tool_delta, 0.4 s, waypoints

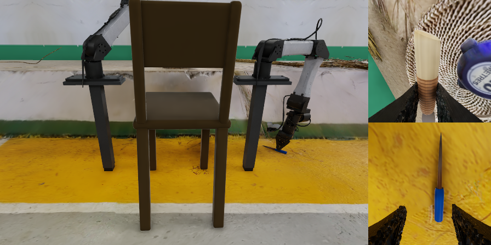R 508 555 985, -19 98 6, 59 6 81, 62. L -7 135 1325, 26 87 42, -41 49 -77, 23. Camera 585, 0 39 92, 100 -1 0

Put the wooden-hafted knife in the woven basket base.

R494513520497499498499 L500508522502499500477
